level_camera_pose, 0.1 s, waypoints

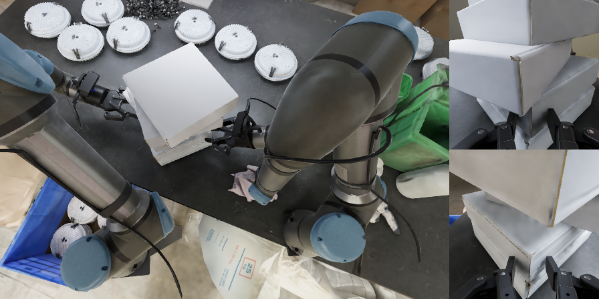R -22 683 287, -86 46 23, 26 1 96, 43. L -289 683 375, 93 26 -25, -26 0 -96, 42. Camera 765, 4 95 32, 100 -4 0
R495671322414546523526501596043 L428671344593526475474500404042

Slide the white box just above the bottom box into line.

R498671321414546523527500596078 L424671345593526474473500404078
